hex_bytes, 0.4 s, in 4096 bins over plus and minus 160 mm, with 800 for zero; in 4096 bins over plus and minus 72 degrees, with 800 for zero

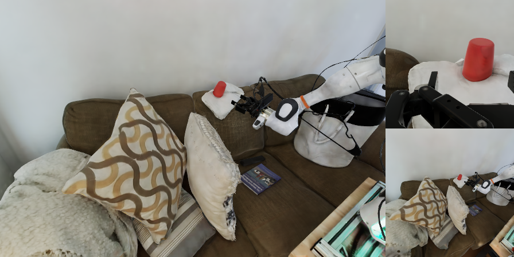R 281 440 997, -72 -14 68, 69 -10 71, 88. Camera 873, 4 55 83, 100 -7 0

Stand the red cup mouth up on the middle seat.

783926A967DD80880F000
